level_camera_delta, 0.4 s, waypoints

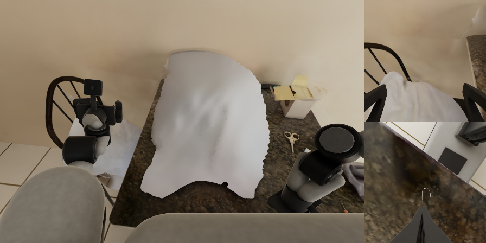R 263 508 146, 7 99 -15, -89 0 -45, 0. L -265 389 472, -12 23 96, 98 17 8, 89. Base. Camera 560, 0 71 70, 100 0 0

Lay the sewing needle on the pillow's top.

R456399608498549500499 L500500500 B500500500
